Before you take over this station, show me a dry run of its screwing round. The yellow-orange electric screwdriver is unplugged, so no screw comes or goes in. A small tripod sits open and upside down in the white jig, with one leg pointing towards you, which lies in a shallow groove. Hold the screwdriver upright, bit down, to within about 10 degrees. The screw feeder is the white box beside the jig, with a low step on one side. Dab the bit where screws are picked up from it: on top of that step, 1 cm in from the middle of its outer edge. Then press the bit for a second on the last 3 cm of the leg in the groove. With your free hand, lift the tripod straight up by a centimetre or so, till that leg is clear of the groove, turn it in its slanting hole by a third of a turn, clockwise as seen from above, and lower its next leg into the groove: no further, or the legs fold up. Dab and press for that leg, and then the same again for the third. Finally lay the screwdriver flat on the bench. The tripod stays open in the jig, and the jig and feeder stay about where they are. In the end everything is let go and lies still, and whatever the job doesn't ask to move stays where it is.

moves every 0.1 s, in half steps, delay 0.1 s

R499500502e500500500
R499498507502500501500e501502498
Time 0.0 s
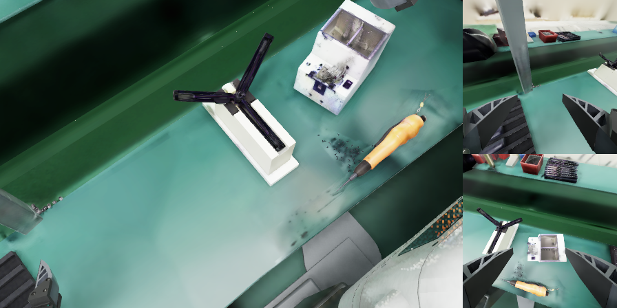C567 R562632377457584534561499579089e659571320 L419662268480558579596496528090e505650200

R500498513503500505500e504504495
R499496520506500508500e505506491
R503496525508500509500e506506489
R502496530510500510500e507510488
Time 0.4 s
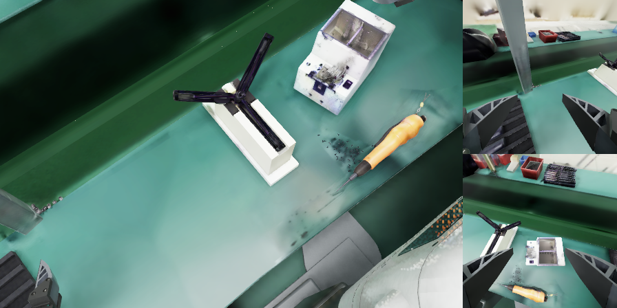C567 R561631380453580537561498580089e660572319 L419662268480558579596496528090e505650200

R505496532510498510500e507512488
R505496532511496512500e509514486
R506498533511494512500e510516485
R506502528512492510500e510518485
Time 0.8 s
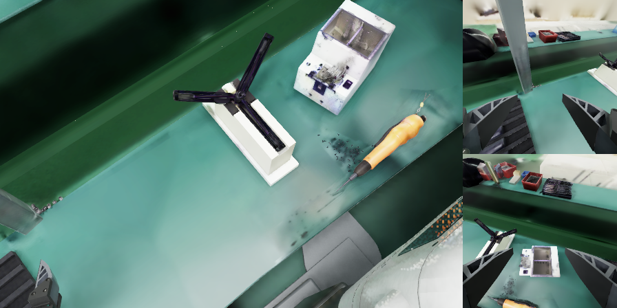C567 R561630386446573542558497581089e661574317 L419662268480558579596496528090e505650200

R508506525515488510500e510522482
R510512516514484509500e511526480
R512518510512482507500e510528482
R510526500512478504500e508530484
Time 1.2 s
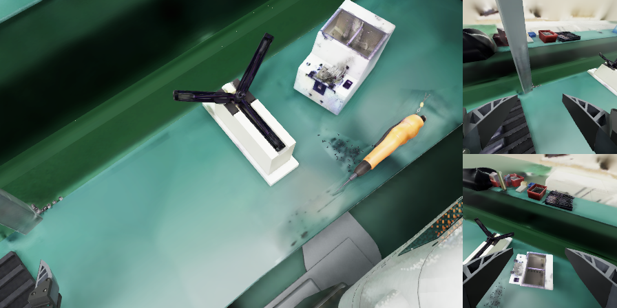C567 R563631391437564543549491587089e663579314 L419662268480558579596496528090e505650200

R512536489510476500500e507532485
R512546479510472498500e505534484
R514556470507468495500e504536485
R514566460504466493500e503538487
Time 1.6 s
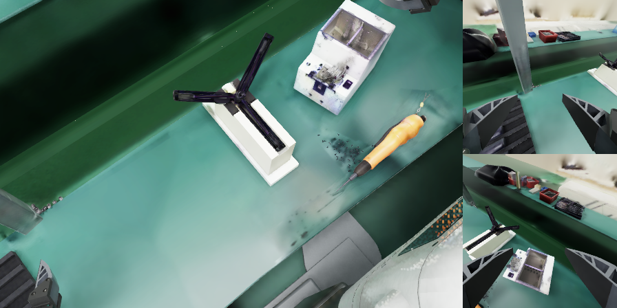C567 R564639387429562534530483594089e665586310 L419662268480558579596496528090e505650200

R516574451503464490500e502540488
R520582441501462486500e499540489
R523586437500462484500e498540490
R524588432498462483500e495540493
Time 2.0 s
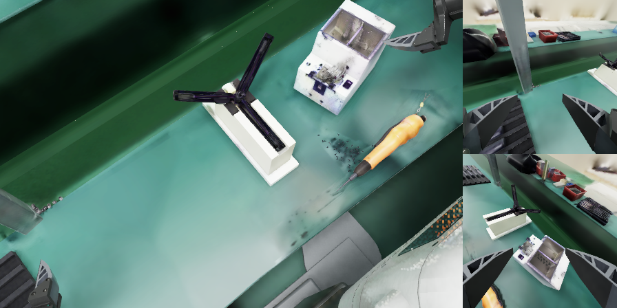C567 R568655376428568515500479598089e665594308 L419662268480558579596496528090e505650200

R530590429495460481500e494538495
R534586430495460481500e493536499
R537582432495462481500e491534498
R539578436494464479500e491534498
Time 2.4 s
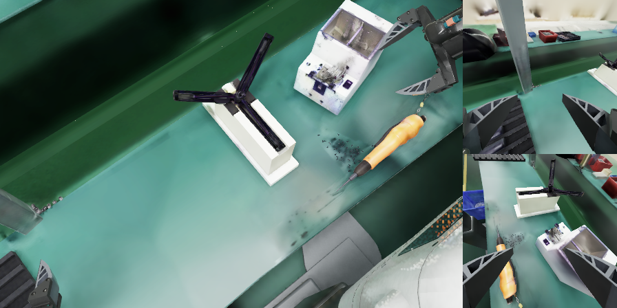C567 R575673362438578493468483593089e663601308 L419662268480558579596496528090e505650200

R540570442494466479500e490532502
R539560449495470481500e492526501
R535550457497472482500e492522501
R532542464497476485500e493520502
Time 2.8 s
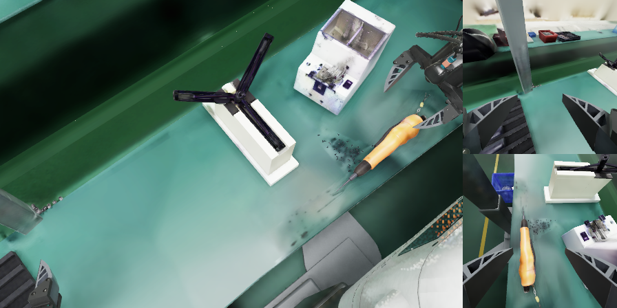C567 R583686351453585478447492584089e662606308 L419662268480558579596496528090e505650200

R527532473496482489500e493516502
R521524481496488492500e496512502
R510514490499492494500e496508502
R504504495e499504502
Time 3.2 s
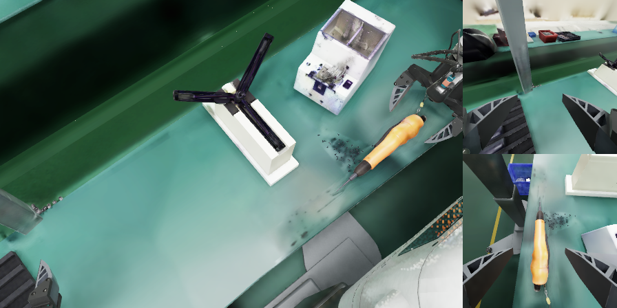C567 R589693345465589471435499576089e661609308 L419662268480558579596496528090e505650200

hold
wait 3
R494510498500500500490
R488522496500500500490
R488528496498500499494
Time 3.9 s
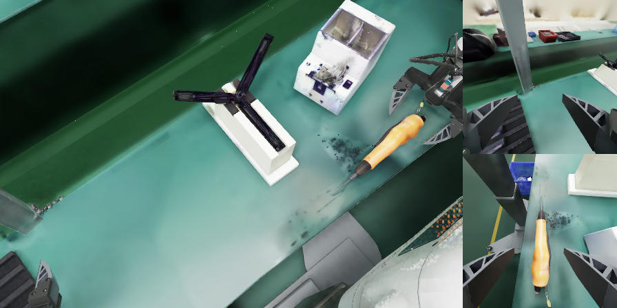C567 R589694345466589470433499575085e660610308 L419662268480558579596496528090e505650200

R488528496e496490527
R493516499e498486522
R495516496500500500488
R493524496500502500488
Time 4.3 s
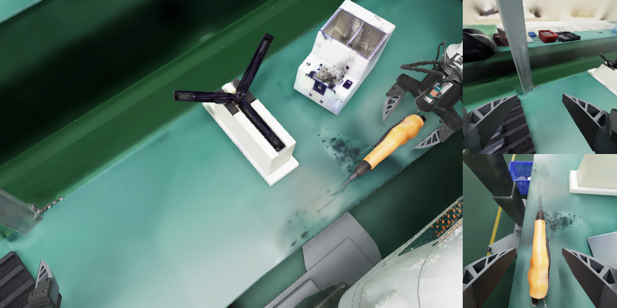C567 R586699344466589470433500574077e659609313 L419662268480558579596496528090e505650200

R491528495498500499494
R490528497
R493518499
R496520499
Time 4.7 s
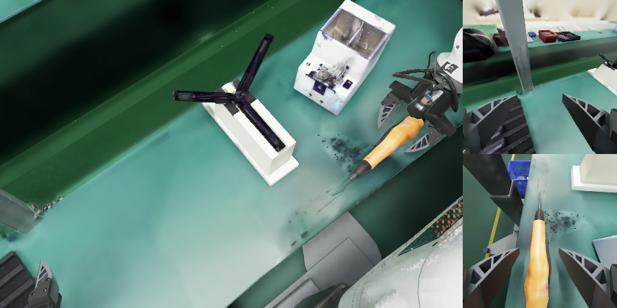C567 R584704343466589469433500574068e658611315 L419662268480558579596496528090e505650200

R497526500
R498522499
R497522497
R496526499
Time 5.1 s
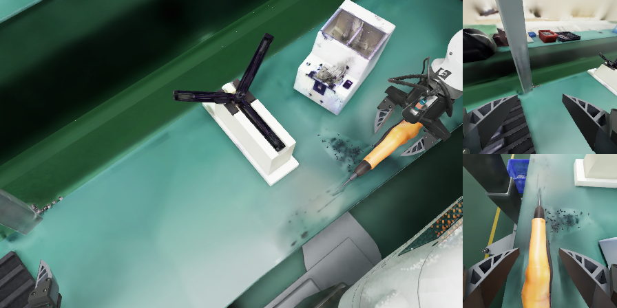C567 R584708343466589469433500574068e657612316 L419662268480558579596496528090e505650200

R497520497
R498516499
R500516500
R500510500500500500460
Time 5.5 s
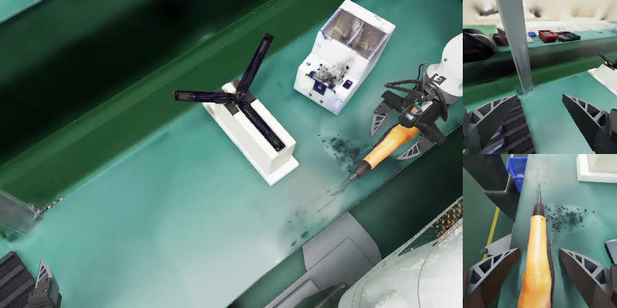C567 R584712342466589469433500574068e656615316 L419662268480558579596496528090e505650200

R499504502502500501460
R499502502502500501460
R499500502500502500465
R499500502500502500466
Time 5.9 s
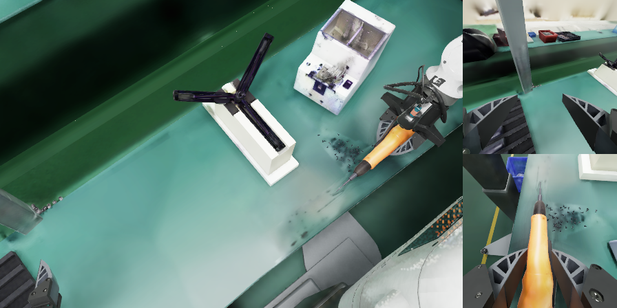C567 R584713342466589469433500574035e655615316 L419662268480558579596496528090e505650200

R499500502500502500466
R499500502500500500466
R499490502
R499478502
R496470502506500502490
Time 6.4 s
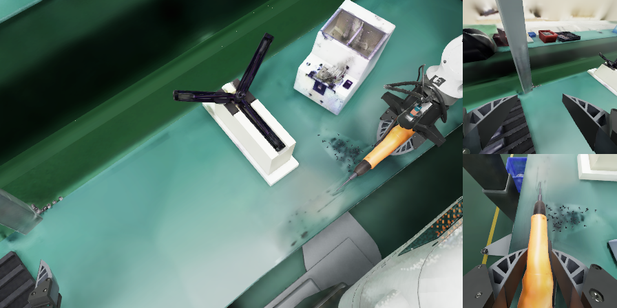C567 R584712342466589469434500575035e656614315 L419662268480558579596496528090e505650200

R494468501510500503490
R494468498509500505490
R493470499509502505490
R487474497518504507490
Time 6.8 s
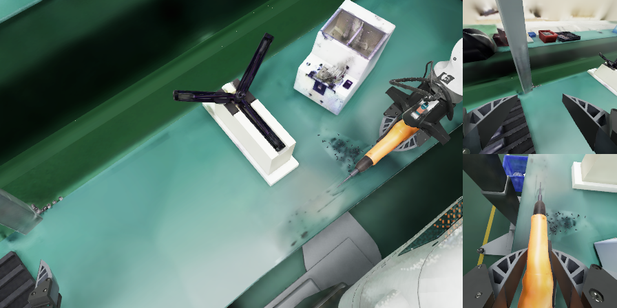C567 R583706342464590475434495575035e659611312 L419662268480558579596496528090e505650200

R482474493527504512490
R485480490518502510490
R485482493521502509490
R481478498530504511490
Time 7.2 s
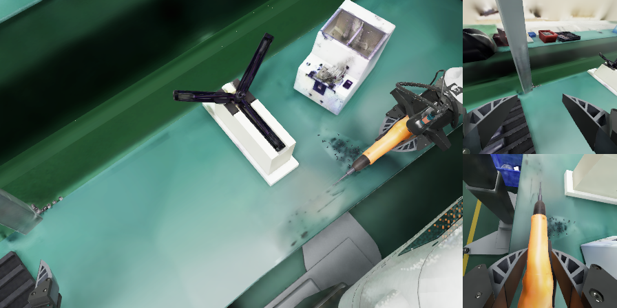C567 R580703342458590490437479574035e662609302 L419662268480558579596496528090e505650200

R486482489518502510490
R485482490518502510490
R481478495528504513490
R485484490518504510490
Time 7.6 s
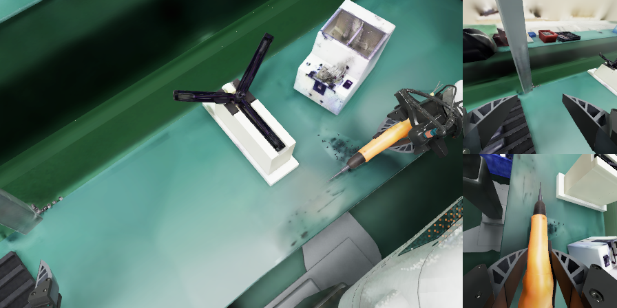C567 R578700341453588505440464571035e664608293 L419662268480558579596496528090e505650200

R486486489516504508490
R481480495530504511490
R483484486518502510490
R486486486514502509490
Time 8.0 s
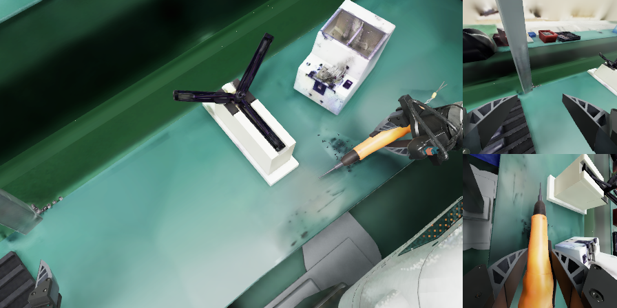C567 R575696340447581523445446564035e664606281 L419662268480558579596496528090e505650200

R481480495525502510490
R485486490515502507490
R495496491
R497496500
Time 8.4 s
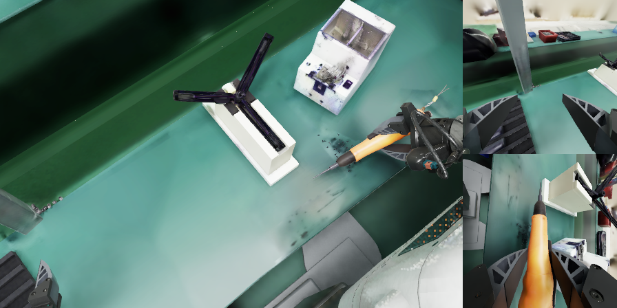C567 R573694339443576533449437558035e664605276 L419662268480558579596496528090e505650200

R497496500
R496496502
R496496502
R497498500
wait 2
R496496507504498501490e500500503
R497488526513494500490e501502508
R494478549526488500490e502504517
R489464571537482499490e503504525
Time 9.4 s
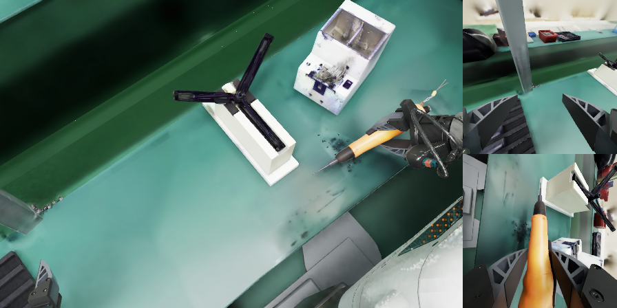C567 R572692341442574535448434554035e664605276 L419662268480558579596496528090e505650200

R483450584548476498490e503506534
R474434592555470499490e503506541
R464422589561464498490e502506548
R454412581565458496490e501504552
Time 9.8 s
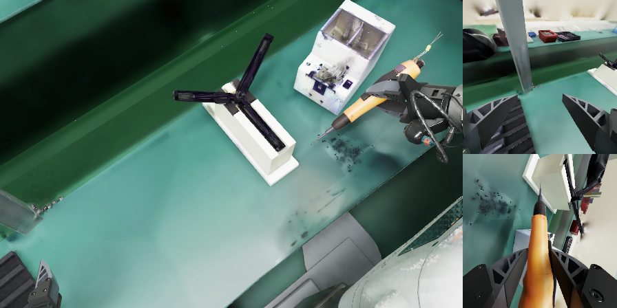C567 R566679359434557548441421513035e664606284 L419662268480558579596496528090e505650200

R448408566566452495490e500504554
R447408552568448493490e499502556
R447414537564446491490e497498557
R451426522563446487490e494496557
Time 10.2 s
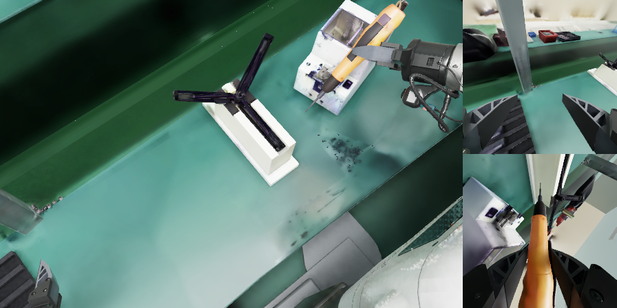C567 R555661371418537543444431453035e664606295 L419662268480558579596496528090e505650200

R459438513560448484490e493492556
R469454506552450481490e493490553
R478466505547454477490e491490549
R488476508543458476490e490490546
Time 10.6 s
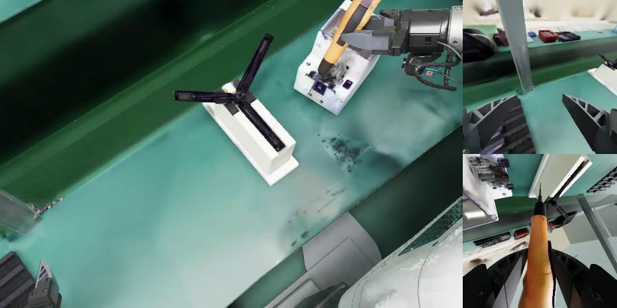C567 R547649371409535522465465413035e663605306 L419662268480558579596496528090e505650200

R494484511537464476490e490490541
R500490516532472480490e491490534
R505494517524480483490e494490526
R507496516517486485490e495492519
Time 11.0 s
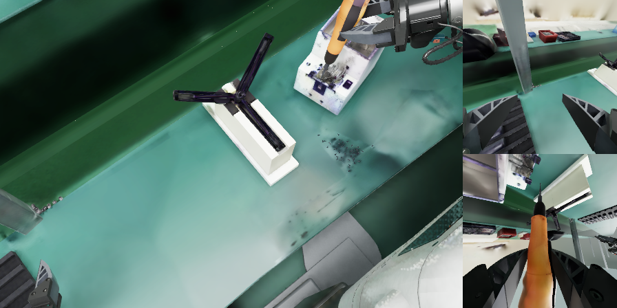C567 R545647372412546509486493401035e661603313 L419662268480558579596496528090e505650200

R506496512511492493490e497496510
R502496510e499498504
R501498508
R501498506
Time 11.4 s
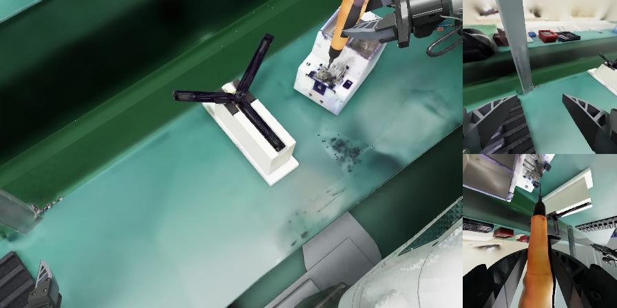C567 R546647373413550507492500400035e660602315 L419662268480558579596496528090e505650200

R501498506
R501498506
R501498506
hold
hold
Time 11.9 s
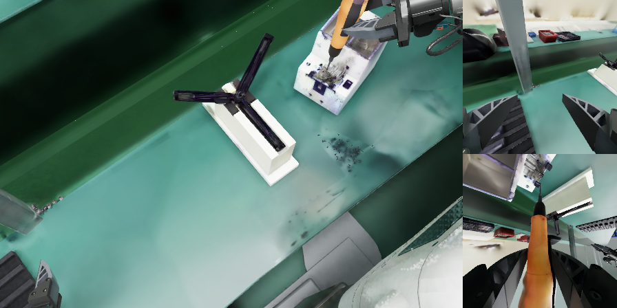C567 R546647373413549507492500400035e660602316 L419662268480558579596496528090e505650200

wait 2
R500512500500500497490
R500522500
R503530497498500496490
R503526497
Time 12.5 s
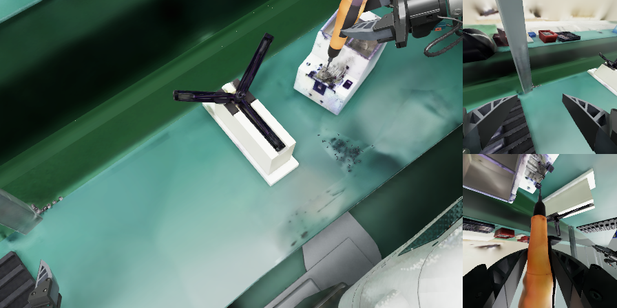C567 R546649374414550508491500400035e660602317 L419662268480558579596496528090e505650200

R501520498
R501518498
R501518498
R500518497
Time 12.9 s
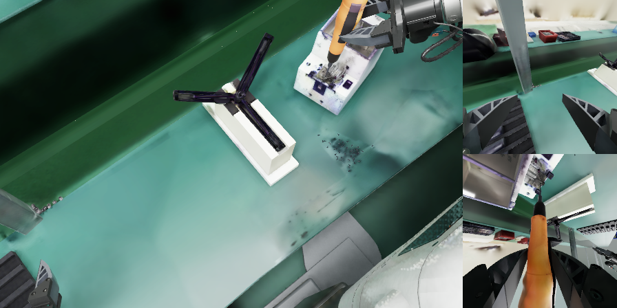C567 R546652374414551508491500400035e660601318 L419662268480558579596496528090e505650200

R500512497
R501508498
R503508500
R504508498
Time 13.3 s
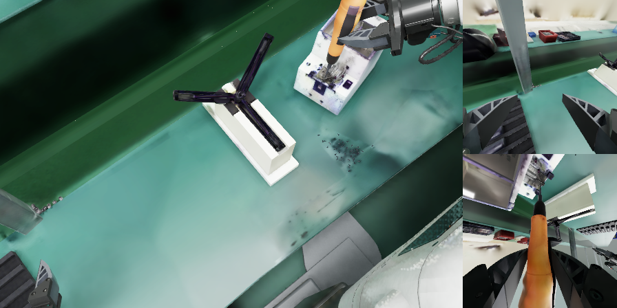C567 R546653374414550508491500400035e660601318 L419662268480558579596496528090e505650200

R504508498
R504508498
R504502498
R503498500
R501490498
R501482498
R498470499
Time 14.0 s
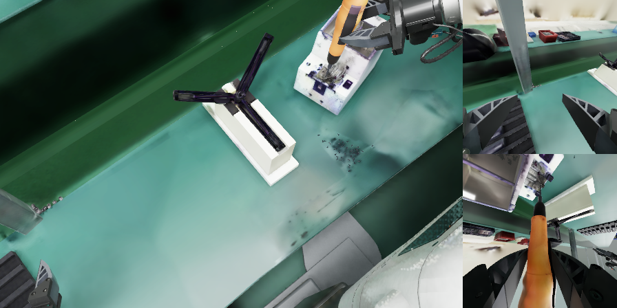C567 R547654374415552508491500400035e660601318 L419662268480558579596496528090e505650200

R496460499
R494460498
R494474498
R496484499
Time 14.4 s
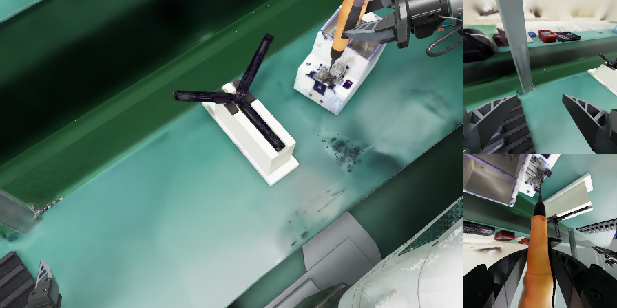C567 R547649374415552508491499400035e660602316 L419662268480558579596496528090e505650200

R496490499
R496490499
R496490499
R496490499
R497492500
R497494500
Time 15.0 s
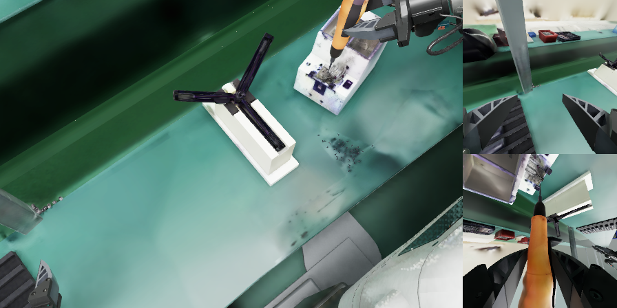C567 R547648374415552507491499400035e660602316 L419662268480558579596496528090e505650200

R497496500
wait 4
R486496489503494497490e498490512
R449488455505480497490e489466542
R407484406507464495490e471440577
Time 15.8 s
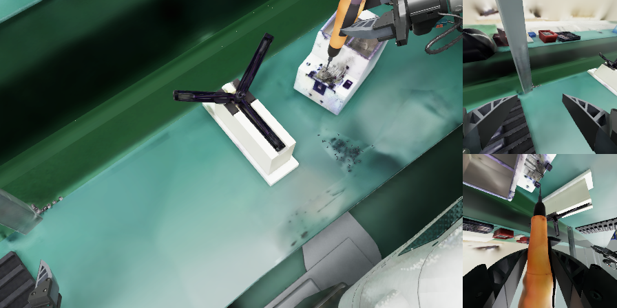C567 R545647373415552507492501400035e660601317 L419662268480558579596496528090e505650200

R385490357504452495490e450430599
R390498328498448496490e433434601
R419506333495454496490e430450585
R454506382497470497490e450472555
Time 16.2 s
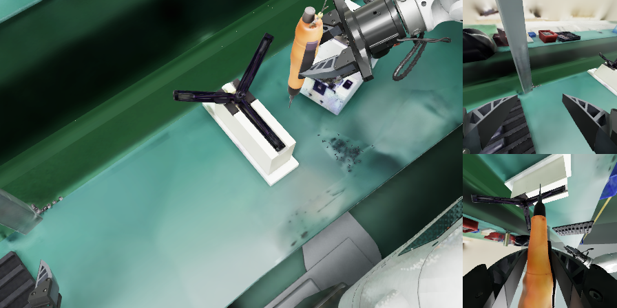C567 R524644348417553483521503402035e651588335 L419662268480558579596496528090e505650200

R485508449497488497490e477488522
R498506490
R502504501
hold
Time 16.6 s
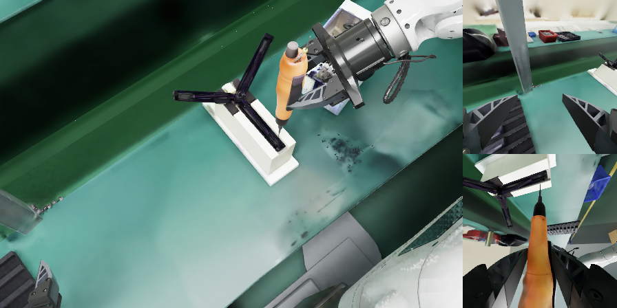C567 R518644333420553471534501406035e645585342 L419662268480558579596496528090e505650200

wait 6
R500506500
R500512500
R500514500
R501514498
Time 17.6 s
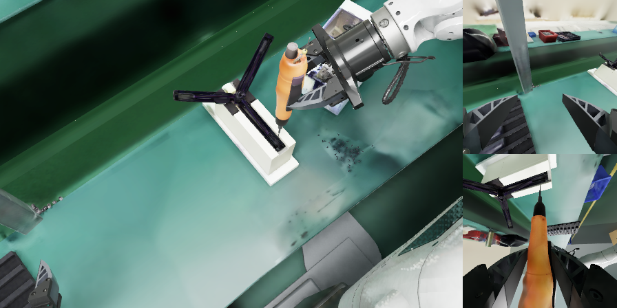C567 R518645334420553472534501406035e645585342 L419662268480558579596496528090e505650200

R501512498499500502490
R501510498
R501510498
R498510499
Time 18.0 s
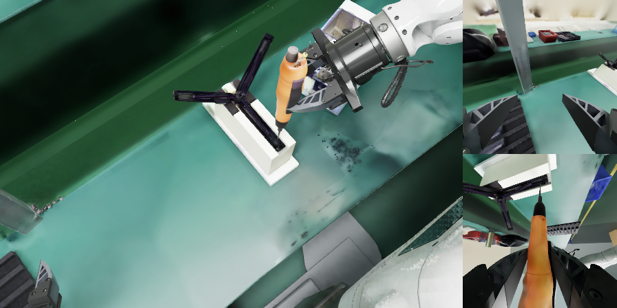C567 R519648334420553472534501406035e644585343 L419662268480558579596496528090e505650200

R500508497
R501508498
R501508498
R500510500
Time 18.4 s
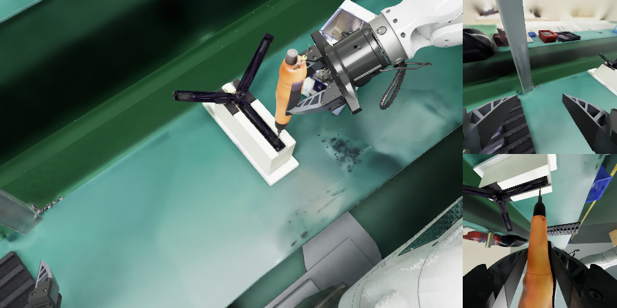C567 R519649334420553471534501406035e643584343 L419662268480558579596496528090e505650200

R498508499
R500508497
R500508497
R501508498
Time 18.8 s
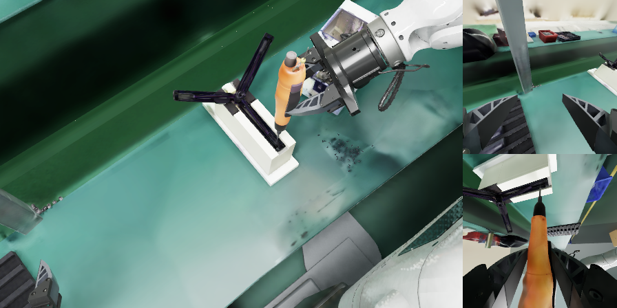C567 R519650334420553472534501406035e643584344 L419662268480558579596496528090e505650200

R501508498
R501508498
R503508500
R503508500
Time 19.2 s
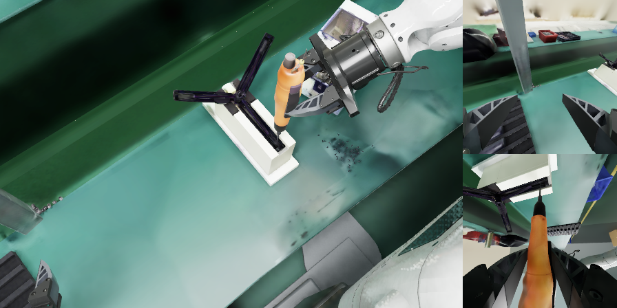C567 R518651333420552471534501406035e642584344 L419662268480558579596496528090e505650200

R503508500
R503506500
R503506500
R503506500
R502506501
R502506501
R503506500
R504506501
R504504501
R503504500
R503506500
R502504501
R502504501
R503504500
R503504500
R502504501
R502504501
R503504500
R500500500
R498494499
R497488500
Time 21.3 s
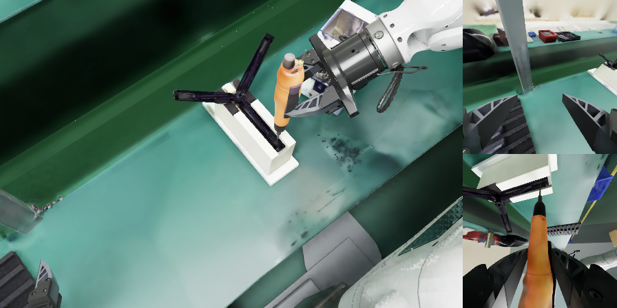C567 R518651333420552471534501406035e642584344 L419662268480558579596496528090e505650200

R496480499
R495470496
R494460495
R493458499499498507490
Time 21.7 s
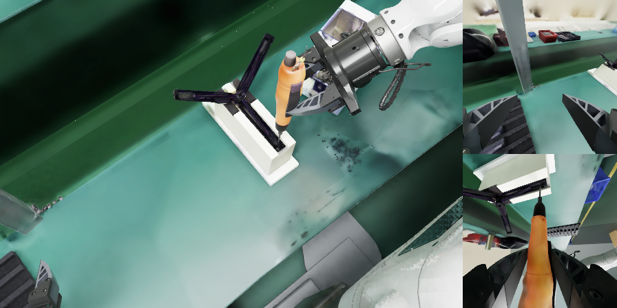C567 R519649333421554472533499406035e643584343 L419662268480558579596496528090e505650200

R493470499501498506490
R493482499
R493484499
R494484498
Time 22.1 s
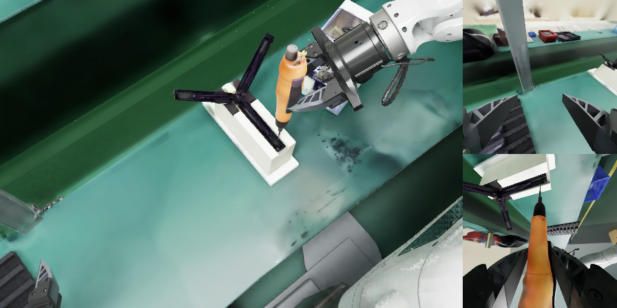C567 R519647333421554471534500406035e644584342 L419662268480558579596496528090e505650200

R494486498
R494486498
R496490499
R497492500
R498496499
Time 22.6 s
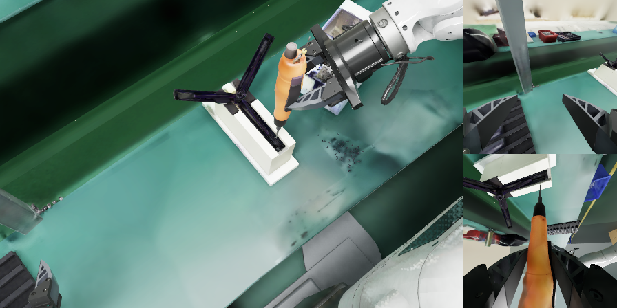C567 R518645333420553471534500406035e644584342 L419662268480558579596496528090e505650200

hold
hold
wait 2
R506500521500506503490e510506490
R526500573500520503490e534518468
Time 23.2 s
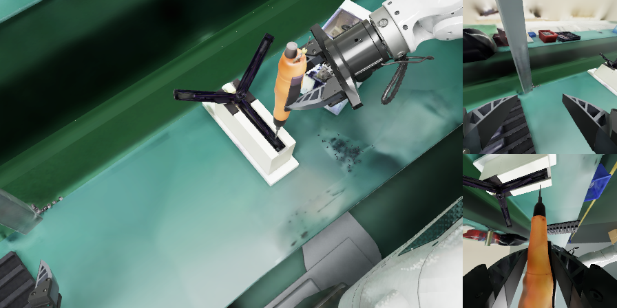C567 R518645333420552471534500406035e644584342 L419662268480558579596496528090e505650200

R559504631500536503490e556532437
R596510666502548501490e568536414
R625516664500550500490e566538404
R624518632498546499490e549532411
